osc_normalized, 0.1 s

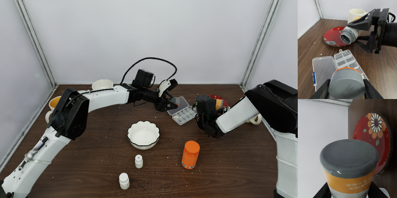R 465 -276 82, 91 -32 -26, -28 -2 -96, 52. L 458 -114 97, 15 -89 -43, -98 -17 1, 50. Camera -193 -8 648, 78 1 -63, 1 -100 0

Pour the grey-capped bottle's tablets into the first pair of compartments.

[0.000, 0.000, 0.000, 0.000, 0.000, 0.000, 0.74, 0.000, 0.000, -0.004, 0.000, 0.000, 0.000, 0.81]
